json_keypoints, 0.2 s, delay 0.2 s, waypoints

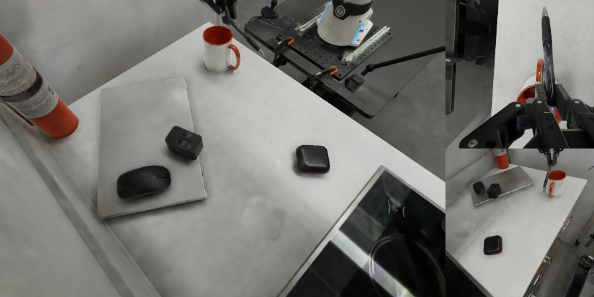R 490 -77 179, -17 12 -98, 98 13 -16, 14. Camera 861 312 530, -32 -35 -88, -74 67 0
{"arm": {"points": [511.0, -91.5, 296.1, 473.5, -78.9, 181.5, 507.0, -74.6, 176.1]}}

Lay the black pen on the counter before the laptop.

{"arm": {"points": [600.5, -98.0, 194.8, 552.1, -64.8, 89.7, 568.1, -53.0, 87.9]}}
